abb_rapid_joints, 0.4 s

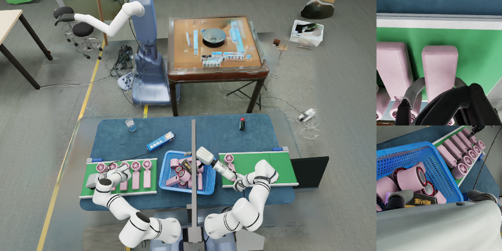R joints 49 -86 2 -86 -93 74 2, 370 -17 218, -3 77 -63, 62 51 59, 87, tips -1 77 139, -12 150 155, -14 79 84, -31 80 76, -48 86 70. L joints -43 -83 -24 -60 -44 76 54, 348 572 63, 42 -3 -91, 1 100 -3, 45, tips 16 87 129, 34 131 146, 27 79 92, 41 82 80, 57 89 63. Camera -125 12 1394, 54 -3 -84, -8 -100 -2
T_ROB_R: MoveAbsJ [49.1,-86.2,1.6,-86.1,-93.4,74.2,2.3], vmax, fine, tool0;
T_ROB_R: g_MoveTo 86.5;
T_ROB_R: Set_thumb [-0.8,76.6,139.0];
T_ROB_R: Set_index [-11.5,149.6,154.8];
T_ROB_R: Set_middle [-14.2,79.4,83.9];
T_ROB_R: Set_ring [-30.9,80.0,76.0];
T_ROB_R: Set_little [-47.9,85.6,69.7];
T_ROB_L: MoveAbsJ [-43.3,-82.9,-23.6,-60.1,-44.2,76.1,54.3], vmax, fine, tool0;
T_ROB_L: g_MoveTo 44.7;
T_ROB_L: Set_thumb [15.5,87.3,128.8];
T_ROB_L: Set_index [33.9,131.0,146.1];
T_ROB_L: Set_middle [27.4,78.8,92.4];
T_ROB_L: Set_ring [41.2,81.7,80.5];
T_ROB_L: Set_little [57.1,89.1,63.3];

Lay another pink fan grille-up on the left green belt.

T_ROB_R: MoveAbsJ [50.8,-86.5,-4.6,-84.5,-103.5,75.3,-11.1], vmax, fine, tool0;
T_ROB_R: g_MoveTo 82.0;
T_ROB_R: Set_thumb [-0.8,77.0,138.8];
T_ROB_R: Set_index [-11.6,148.3,154.9];
T_ROB_L: MoveAbsJ [-43.1,-83.8,-23.4,-59.1,-43.7,75.3,54.2], vmax, fine, tool0;
T_ROB_L: g_MoveTo 54.3;
T_ROB_L: Set_thumb [16.0,85.9,130.2];
T_ROB_L: Set_index [33.9,130.7,146.1];
